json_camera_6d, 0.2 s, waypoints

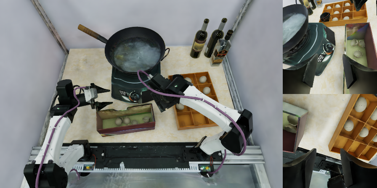R 129 51 856, 0 10 100, 86 -51 5, 53. L -157 12 829, 94 -21 26, 27 93 -23, 58. Camera 959, -4 -48 -88
{"right": {"position": [0.129, 0.051, 0.856], "rotation": [-0.511, -0.856, 0.084, 0.860, -0.508, 0.054], "gripper": 0.053}, "left": {"position": [-0.157, 0.012, 0.829], "rotation": [0.193, -0.291, -0.937, 0.270, 0.934, -0.235], "gripper": 0.058}}

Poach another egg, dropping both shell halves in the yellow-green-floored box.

{"right": {"position": [0.182, 0.051, 0.876], "rotation": [-0.267, -0.950, 0.162, 0.962, -0.272, -0.012], "gripper": 0.053}, "left": {"position": [-0.140, -0.052, 0.824], "rotation": [0.189, -0.231, -0.955, 0.271, 0.947, -0.175], "gripper": 0.058}}
